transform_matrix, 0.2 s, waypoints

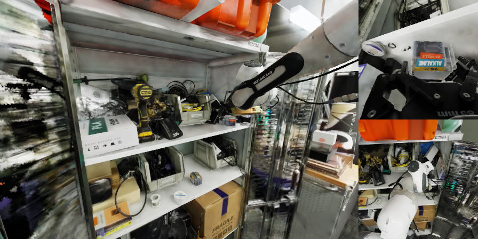R 742 -183 353, 54 -26 -80, 36 93 -7, 88. Camera 166 448 529, 86 -46 -22, -47 -88 1
matrix: -0.762 0.356 0.541 0.742 0.249 0.932 -0.263 -0.183 -0.598 -0.065 -0.799 0.353; gripper: 0.088

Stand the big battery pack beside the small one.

matrix: -0.764 0.356 0.539 0.746 0.247 0.932 -0.267 -0.184 -0.597 -0.071 -0.799 0.352
